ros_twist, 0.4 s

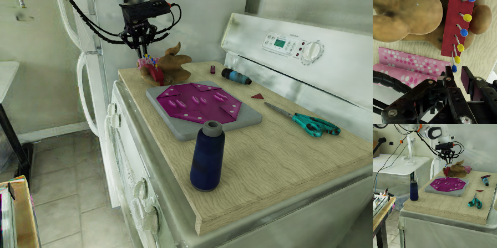R 563 353 149, 20 14 -97, -98 6 -20, 19. Camera 217 -372 348, 52 67 -53, 81 -59 5

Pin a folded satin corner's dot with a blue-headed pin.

twist: {linear: {x: 0.000, y: 0.001, z: 0.000}, angular: {x: 0.00, y: 0.00, z: 0.00}}
gripper: {position: 0.019}
